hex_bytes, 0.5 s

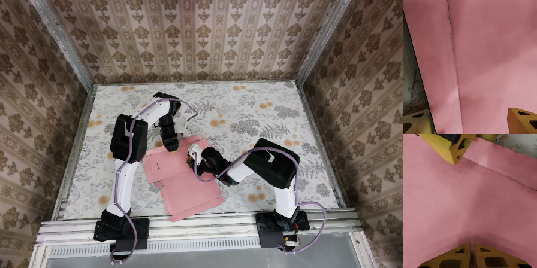R -40 919 421, -69 54 48, 57 2 82, 0. L -125 904 480, 8 94 -33, 31 -34 -89, 48. Camera 935, 1 86 52, 100 -1 0

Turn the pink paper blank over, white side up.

7DA6526938E56E7743FFF8108087FE7DE80D7F57D4
